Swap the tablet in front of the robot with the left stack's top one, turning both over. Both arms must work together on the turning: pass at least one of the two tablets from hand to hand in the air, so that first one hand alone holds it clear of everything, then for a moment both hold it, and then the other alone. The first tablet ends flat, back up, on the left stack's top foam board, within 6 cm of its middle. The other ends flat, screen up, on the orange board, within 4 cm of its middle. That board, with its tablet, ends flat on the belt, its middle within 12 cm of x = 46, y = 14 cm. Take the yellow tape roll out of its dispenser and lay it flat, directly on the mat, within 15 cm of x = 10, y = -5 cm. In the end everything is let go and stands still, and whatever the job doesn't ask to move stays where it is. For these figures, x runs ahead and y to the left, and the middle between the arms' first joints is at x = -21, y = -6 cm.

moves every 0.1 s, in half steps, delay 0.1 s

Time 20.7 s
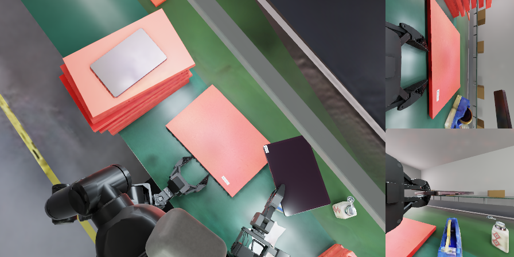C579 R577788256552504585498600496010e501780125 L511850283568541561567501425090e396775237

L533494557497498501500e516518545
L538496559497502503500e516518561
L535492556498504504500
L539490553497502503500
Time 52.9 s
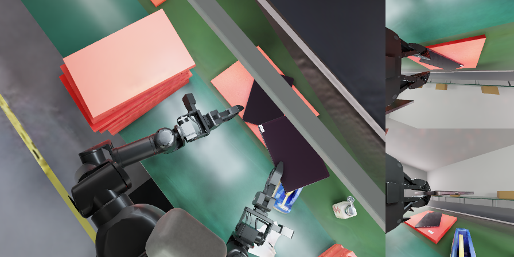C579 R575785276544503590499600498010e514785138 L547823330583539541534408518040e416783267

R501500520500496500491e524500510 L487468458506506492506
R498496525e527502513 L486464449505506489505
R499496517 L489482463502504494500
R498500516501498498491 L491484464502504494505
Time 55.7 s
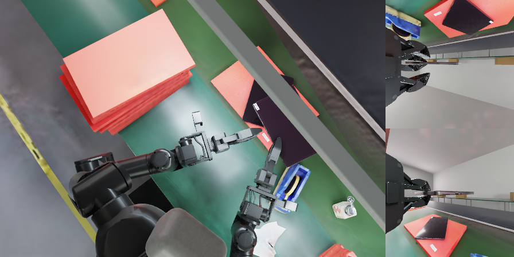C579 R574783296535501594499600500010e530785151 L558781302595498530498400500050e412784259

L499518497
L499516497
L499510497
L499506497
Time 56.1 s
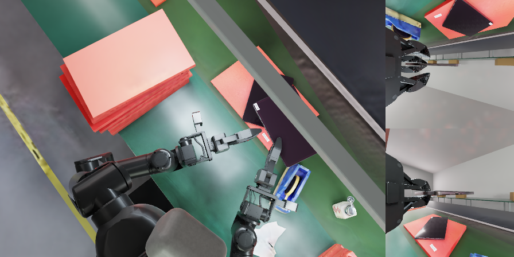C579 R574783296536501593500600499010e530785151 L557783302595500530500400500050e412784259

hold
hold
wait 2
L519500506
L539500512
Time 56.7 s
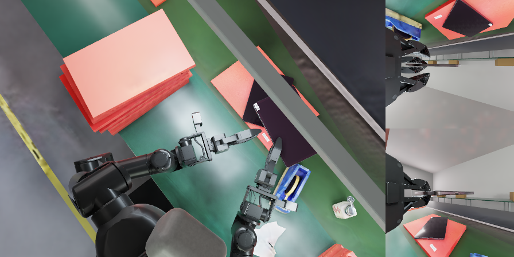C579 R574783296536501593500600499010e530785151 L558784302595501530501400501050e414784259

L550494516
L544494514
L532494511
L527496509
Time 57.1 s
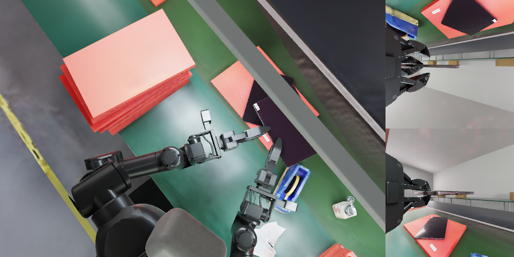C579 R574783296536501593500600499010e530785151 L566784304595501530500400500050e421786261

L525496508e520500525
L521496507e515498526
L517494505
L516496504
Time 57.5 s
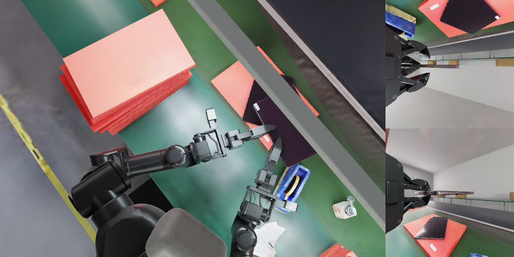C579 R574783296536501593500600499010e530785151 L570784305595501530501400500050e424786264

L515496506
L513496505501500498460
L513496505501500498460
L509496504501500498460e507498516
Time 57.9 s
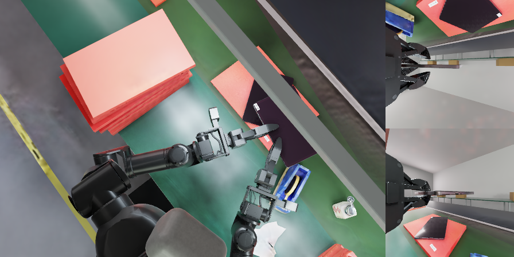C579 R574783296536501593500600499010e530785151 L573784306595500530500400500023e426787265

L506494502501500498478e503498514
L502498501500500500492
L501498503500500500492
L501498503500500500492
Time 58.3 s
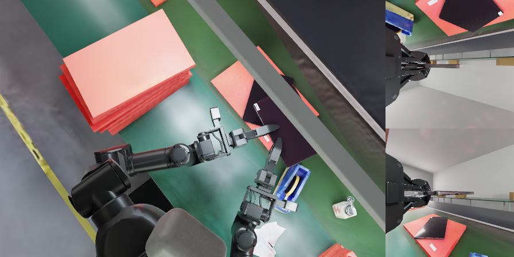C579 R574783296536501593500600499010e530785151 L573784306596500530500400500010e427786267

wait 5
R498500499500498500525
R498500499500498500525
R500500500500500500521
R503508499498502499507 L501492498
R503510499 L501492498
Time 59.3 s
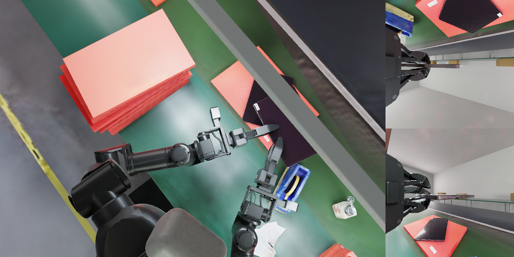C579 R574782296535499594500600501032e531785151 L573785307595501530501400500010e427786267

R501512498 L501492498
R501510498 L501492498
R501508498 L501494498
R500506500
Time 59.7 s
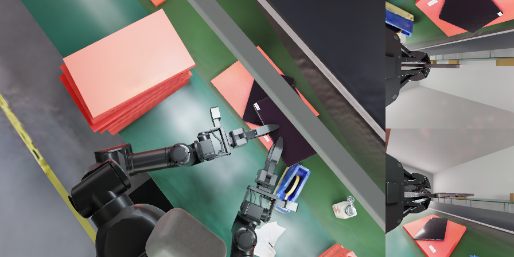C579 R574783296536500593500600500033e531785151 L573784306595500530500400500010e427786267

R500502500
hold
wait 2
L502500522
L501500546
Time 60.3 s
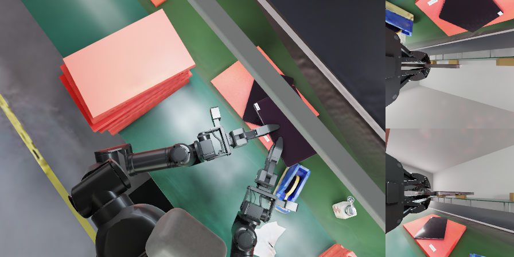C579 R574783296536500593500600499033e530785151 L574784307596500529500400500010e427786268

L501500572
L500500578
L499500554
L475494544508494492492
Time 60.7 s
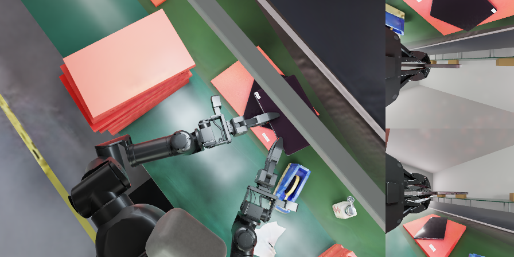C579 R574783296536500593500600499033e530785151 L574784318596500530500400500010e428785273

L454490539511494483492
L438500550511492483492
L460508533505494493492
L463504532505494493492
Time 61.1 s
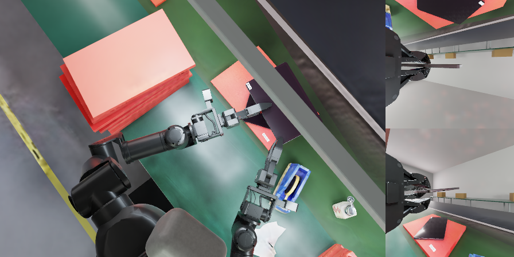C579 R574783296536500593500600499033e530785151 L566781326594487533489401493010e424783274

L452494537511494485492
L443498548511492485492
L460506533506494492491
L468504526505496493492e492500492
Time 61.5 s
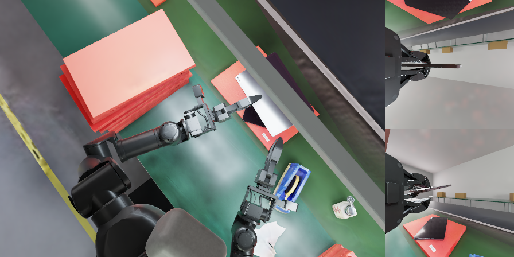C579 R574783296536500593500600500033e530785151 L557779333590475535479403486010e420783275

L469500524506496492492
L468502530505494493492
L476504522504496495492
L481504516502498496492
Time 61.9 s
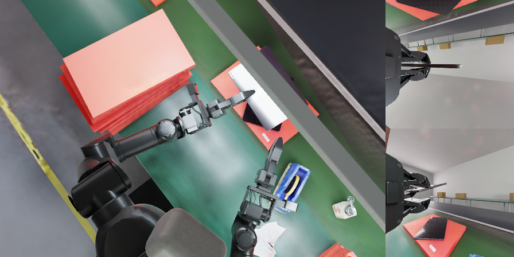C579 R574783296536500593500600500033e530785151 L552777337588468536473406481010e419783274

L483504515502498496492
L485504515
L486504514503498499492
L486502514503498497492
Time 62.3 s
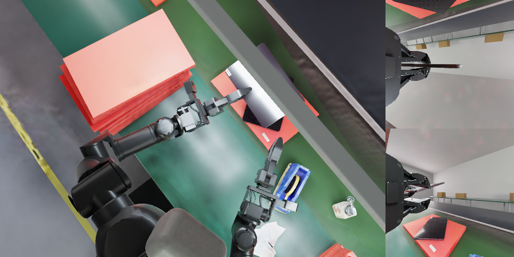C579 R574783296536500593500600500033e530785151 L549777339586464536470407479010e419782274

L486504514
L491506511522490509492
L495504507543480518492
L497506501560472527492
